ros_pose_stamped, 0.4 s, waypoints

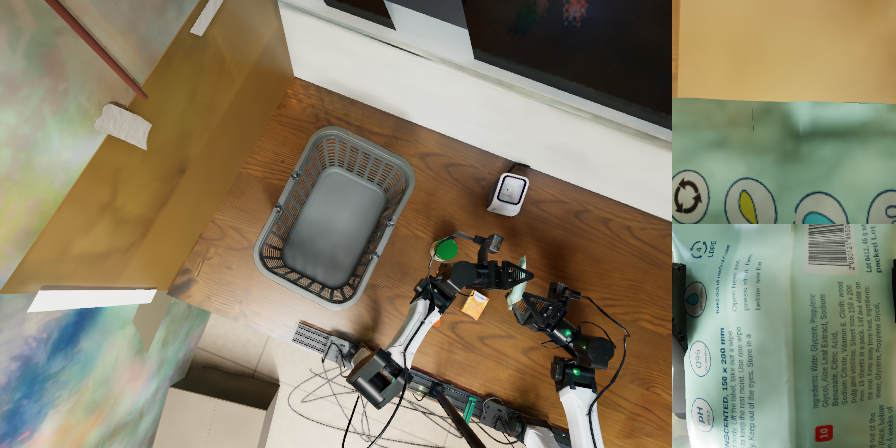R 316 -28 325, 32 95 -2, -2 -1 -100, 92. L 365 -17 325, 35 -94 -2, 3 -1 100, 65. Camera 180 396 1390, 13 5 -99, 37 -93 0
right_pose: {position: {x: 0.3156, y: -0.0275, z: 0.3255}, orientation: {x: -0.703, y: 0.121, z: -0.105, w: 0.693}}
right_gripper: {position: 0.0919}
left_pose: {position: {x: 0.3649, y: -0.0166, z: 0.3250}, orientation: {x: 0.702, y: 0.136, z: 0.117, w: 0.689}}
left_gripper: {position: 0.0649}

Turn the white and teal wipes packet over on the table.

right_pose: {position: {x: 0.3221, y: -0.0149, z: 0.3255}, orientation: {x: -0.699, y: 0.129, z: -0.108, w: 0.695}}
right_gripper: {position: 0.0915}
left_pose: {position: {x: 0.3656, y: -0.0162, z: 0.3250}, orientation: {x: 0.701, y: 0.136, z: 0.121, w: 0.689}}
left_gripper: {position: 0.0552}
